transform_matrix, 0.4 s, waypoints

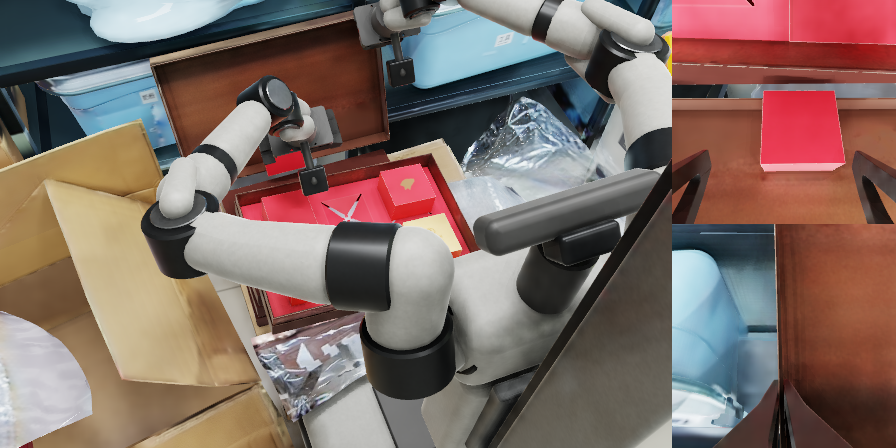R 619 -76 216, 55 -7 -83, 6 100 -4, 3. L 502 116 118, 37 -6 -93, 6 100 -3, 89. Camera -263 322 1082, 51 -19 -84, -34 -94 0
right matrix: -0.835 0.064 0.547 0.619 0.034 0.997 -0.065 -0.076 -0.549 -0.036 -0.835 0.216; gripper: 0.003
left matrix: -0.927 0.063 0.369 0.502 0.046 0.997 -0.055 0.116 -0.372 -0.034 -0.928 0.118; gripper: 0.089

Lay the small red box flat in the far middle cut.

right matrix: -0.835 0.065 0.547 0.619 0.034 0.997 -0.067 -0.076 -0.550 -0.037 -0.834 0.216; gripper: 0.000
left matrix: -0.906 0.076 0.416 0.553 0.045 0.996 -0.082 0.131 -0.420 -0.055 -0.906 0.114; gripper: 0.090
